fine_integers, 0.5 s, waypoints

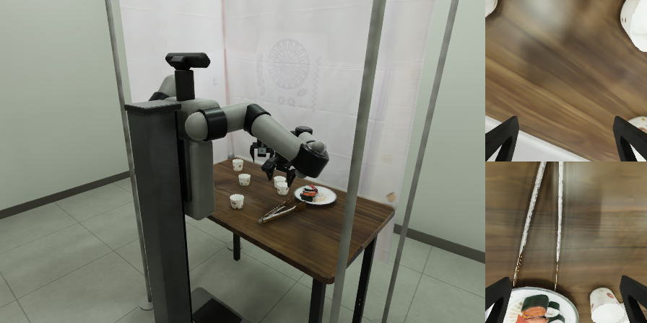R 306 -172 138, 0 4 -100, 0 100 4, 89. L 529 86 106, 10 8 -99, -58 81 1, 78. Camera -627 -767 625, 72 61 -34, 65 -76 0
30630,-17180,13764,-36,-31407,-555,8897,52923,8600,10612,-9249,28738,740,7786

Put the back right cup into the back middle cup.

30630,-17181,13764,-36,-31407,-555,8892,51534,-4165,9868,-9188,28720,736,7902
